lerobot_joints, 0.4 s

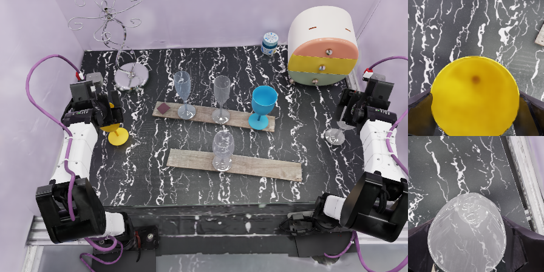R joints -25 69 50 -28 -1 0, 292 -434 145, 63 -28 -72, -40 -92 0, 68. L joints 6 80 61 -27 0 0, 365 348 152, 69 8 -72, 12 -99 0, 79. Camera -174 47 962, 47 -1 -88, -8 -100 -3
{"right_j1.pos": -24.6, "right_j2.pos": 68.8, "right_j3.pos": 50.2, "right_j4.pos": -27.9, "right_j5.pos": -1.2, "right_j6.pos": 0.1, "right_grip.pos": 75, "left_j1.pos": 6.3, "left_j2.pos": 79.5, "left_j3.pos": 60.7, "left_j4.pos": -27.0, "left_j5.pos": -0.4, "left_j6.pos": 0.0, "left_grip.pos": 87}

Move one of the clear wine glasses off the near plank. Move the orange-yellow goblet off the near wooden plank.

{"right_j1.pos": -24.6, "right_j2.pos": 68.7, "right_j3.pos": 48.0, "right_j4.pos": -25.8, "right_j5.pos": -1.3, "right_j6.pos": 0.0, "right_grip.pos": 62, "left_j1.pos": 6.5, "left_j2.pos": 79.3, "left_j3.pos": 58.2, "left_j4.pos": -24.7, "left_j5.pos": -0.1, "left_j6.pos": 0.2, "left_grip.pos": 74}
